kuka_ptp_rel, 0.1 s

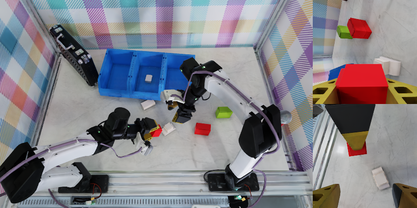R joints 29 96 86 -76 -38 -70, 225 -64 190, -26 56 -78, 96 23 -15, 59. L joints -47 68 27 9 24 91, 182 10 132, 23 -85 -48, -34 39 -85, 42. Camera -165 -12 950, 50 1 -87, -1 -100 -2

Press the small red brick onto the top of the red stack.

R: PTP_REL {A1 0.67, A2 0.31, A3 0.04, A4 0.37, A5 -0.43, A6 0.16}
R: GRIP(58.5)
L: PTP_REL {A1 -0.03, A2 0.01, A3 -0.02, A4 0.03, A5 -0.03, A6 -0.05}
L: GRIP(0.0)
